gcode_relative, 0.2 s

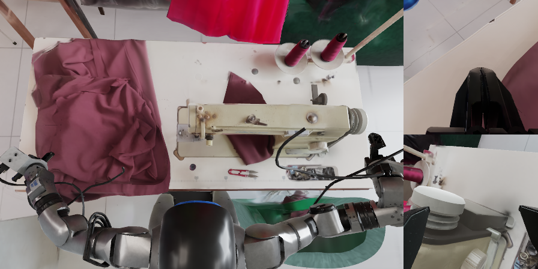R 229 -484 206, 65 -36 -67, -76 -32 -57, 82. L 216 524 19, 44 60 -67, 79 -61 -4, 0. Camera 130 28 859, 20 -6 -98, 0 -100 7

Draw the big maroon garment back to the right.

T2 G91 G1 X-1.5 Y-10.9 Z0.8 A0.1 B-0.1 C0.0 S0.0
